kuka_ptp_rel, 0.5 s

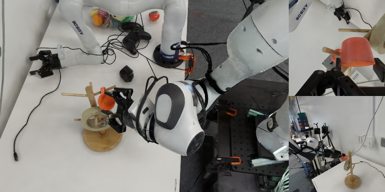R joints 18 7 -2 -136 -112 134 95, 618 46 317, 79 -48 -39, 10 72 -69, 57. Camera 441 471 1066, 7 -52 -85, -99 -13 0

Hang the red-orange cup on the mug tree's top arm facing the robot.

PTP_REL {A1 -0.01, A2 0.27, A3 0.03, A4 0.11, A5 -0.11, A6 -0.07, A7 0.19}
GRIP(16.0)
